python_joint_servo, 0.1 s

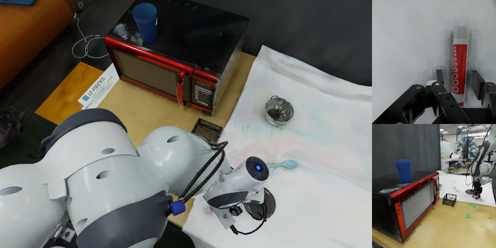R joints -18 56 -7 -105 10 148 -18, 486 -252 16, -19 6 -98, 28 96 0, 41. Camera 297 -242 955, 35 29 -89, 64 -77 0
arm.servo_j([-0.322, 0.969, -0.126, -1.838, 0.176, 2.590, -0.307])
arm.gripper.move(0.041)

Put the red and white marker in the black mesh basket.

arm.servo_j([-0.317, 0.971, -0.130, -1.829, 0.171, 2.572, -0.299])
arm.gripper.move(0.002)
